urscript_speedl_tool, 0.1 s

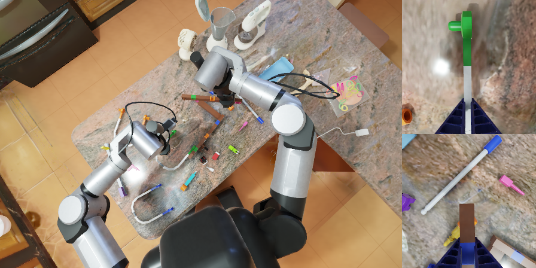R 134 832 289, 41 91 -1, -8 2 -100, 14. L -171 912 108, 7 99 9, 78 0 -63, 8. Camera 960, 0 99 17, 100 0 0

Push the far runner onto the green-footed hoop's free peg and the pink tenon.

speedl(in_tool([-0.123, -0.033, -0.060, 0.34, -0.01, -0.69]), a=5) # right
rq_move(255) # right
speedl(in_tool([0.000, 0.000, 0.000, 0.00, 0.00, 0.00]), a=5) # left
rq_move(255) # left
